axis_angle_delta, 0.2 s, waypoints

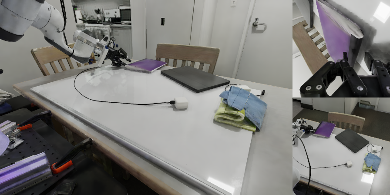R 786 276 34, 60 -61 -52, -10 59 -80, 40. Camera 43 -451 312, 70 55 -46, 61 -79 -1

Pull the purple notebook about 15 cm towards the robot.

position: 0.2 -1.2 -0.4; rotation: -0.78 -0.60 -0.18 2.1; gripper: 4.0
